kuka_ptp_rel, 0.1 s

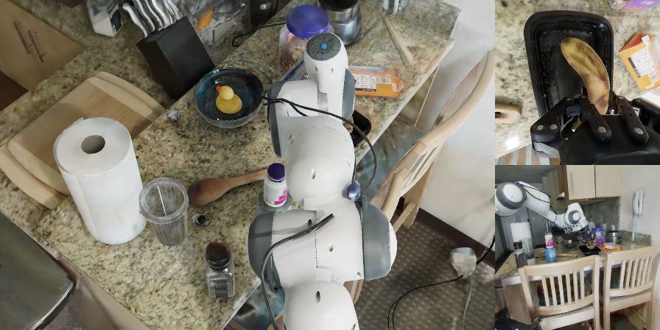R joints -2 33 -20 -86 0 138 134, 741 -273 74, 26 -28 -92, 42 -83 37, 37. Camera -87 154 1124, 56 -13 -82, -23 -97 0

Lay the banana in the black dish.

PTP_REL {A1 0.00, A2 0.33, A3 0.03, A4 -0.25, A5 0.04, A6 0.58, A7 0.24}
GRIP(35.5)
